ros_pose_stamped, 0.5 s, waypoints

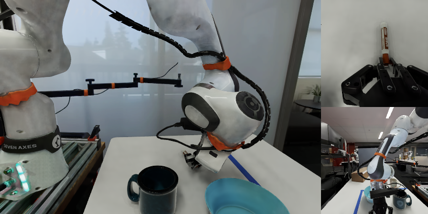R 471 114 17, -16 58 -80, 96 27 0, 18. Camera 339 -433 376, 0 97 -26, 100 1 2
pose: {position: {x: 0.4714, y: 0.1140, z: 0.0172}, orientation: {x: -0.572, y: -0.756, z: -0.192, w: 0.254}}
gripper: {position: 0.0181}

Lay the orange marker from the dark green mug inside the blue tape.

pose: {position: {x: 0.4722, y: 0.1141, z: 0.0175}, orientation: {x: -0.573, y: -0.755, z: -0.192, w: 0.254}}
gripper: {position: 0.0446}
